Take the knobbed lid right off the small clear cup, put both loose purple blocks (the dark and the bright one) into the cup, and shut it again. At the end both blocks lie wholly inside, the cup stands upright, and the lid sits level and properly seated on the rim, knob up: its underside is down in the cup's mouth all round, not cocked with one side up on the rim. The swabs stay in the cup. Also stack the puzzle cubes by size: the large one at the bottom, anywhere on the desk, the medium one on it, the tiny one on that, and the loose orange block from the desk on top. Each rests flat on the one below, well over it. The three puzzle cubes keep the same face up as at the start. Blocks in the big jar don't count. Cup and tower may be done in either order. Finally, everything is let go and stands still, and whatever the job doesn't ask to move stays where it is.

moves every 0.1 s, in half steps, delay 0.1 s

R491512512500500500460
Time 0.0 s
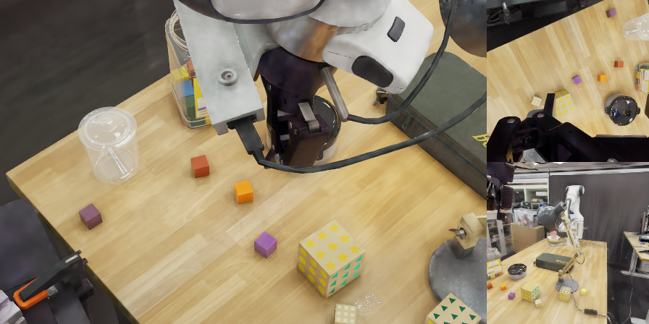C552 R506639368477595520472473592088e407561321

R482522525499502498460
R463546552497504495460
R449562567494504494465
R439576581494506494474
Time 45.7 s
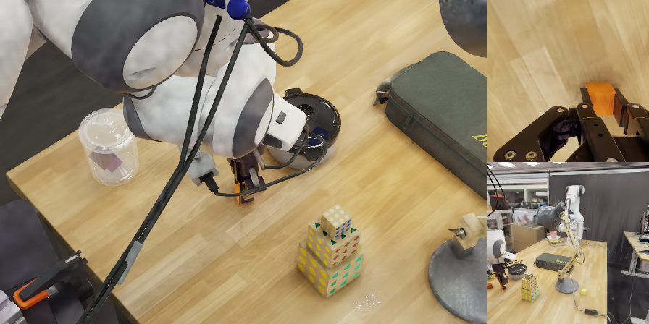C552 R505749428500600500468500595025e471592367

R504420491500524500490
R510394482501542502490
R523384465498556501490
R534392452499566503490
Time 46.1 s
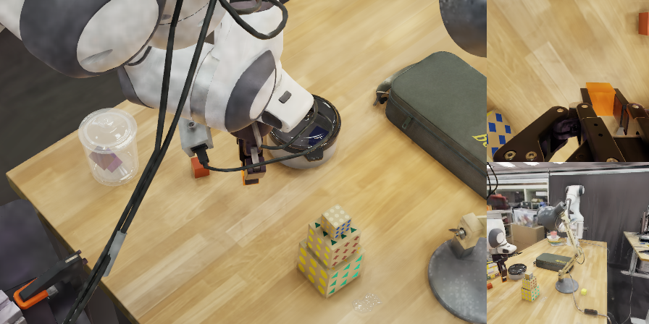C552 R509729424500600500498500600025e463580360

R547410442501570502490
R552422432501570502490
R562440424500570500490
R567446421500570500490
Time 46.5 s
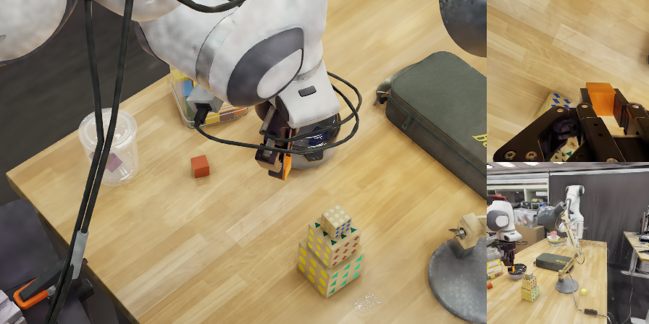C552 R519713412500600500544500590025e454572352

R568458420500562500490
R568462422498552501490
R549476445501534502490
R532484467501520502490
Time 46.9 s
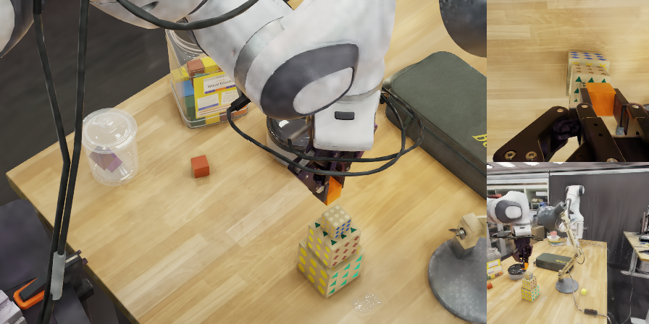C552 R534704395500600500578500562025e451569347

R510494489500508500490
R501498497
hold
hold
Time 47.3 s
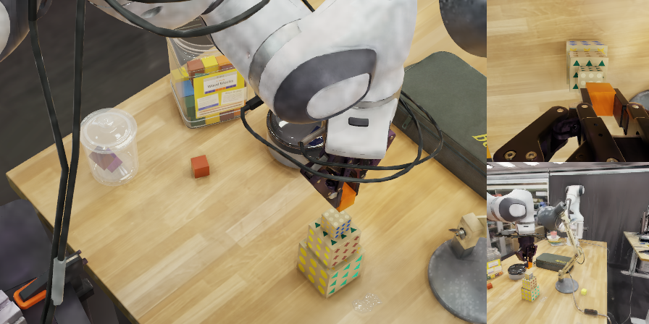C552 R536703393500600500582500558025e452569347

hold
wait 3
R501518497
R500536496
R502542499
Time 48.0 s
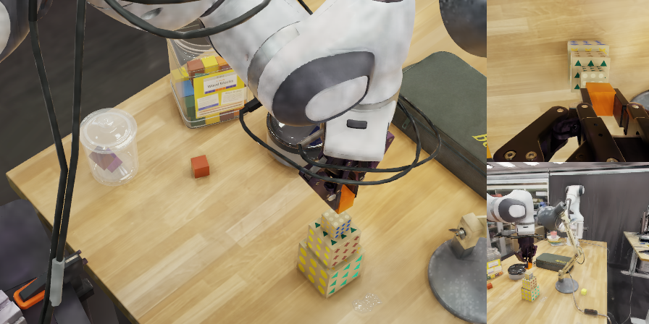C552 R536705392500600500582500558025e452569347

R504534502
R501512502500498500517
R501502502500498500517
R503498501500500500517
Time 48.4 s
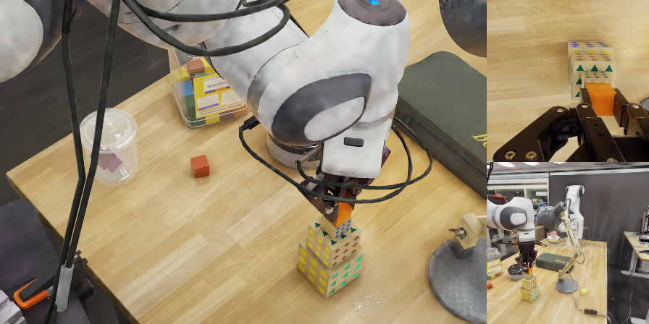C552 R536711392500600500581500558029e456571348

R501500502501500502510
hold
hold
hold
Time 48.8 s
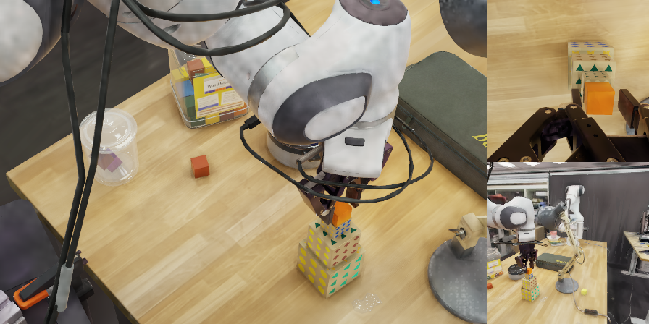C552 R536710392500600500581500558042e456571348

R500480500
R500458500
R499416498500500500540
R496394500500500500540
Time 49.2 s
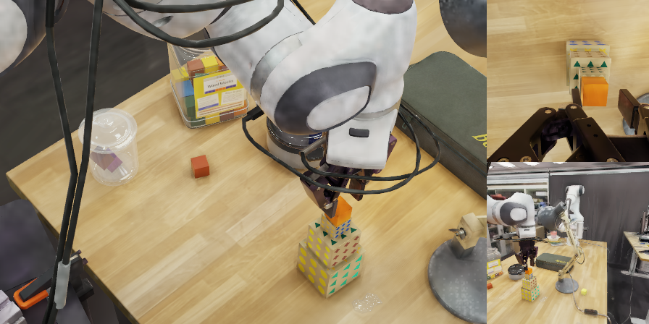C552 R537702392500600500581500558045e451569346

R495410499500500500540
R495442499501500502534
R500484500501500502526
R502496499500500500517
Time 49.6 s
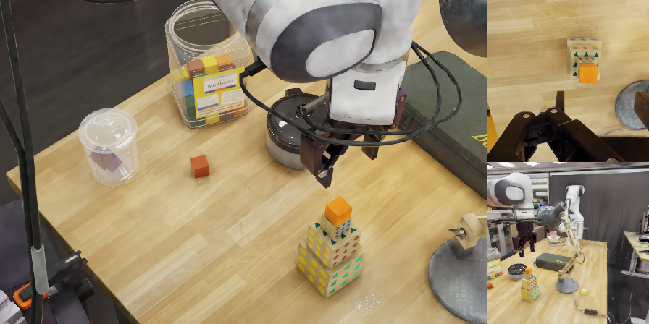C552 R536688392500600500581500558079e443565344

R500500500500500500509
hold
hold
hold
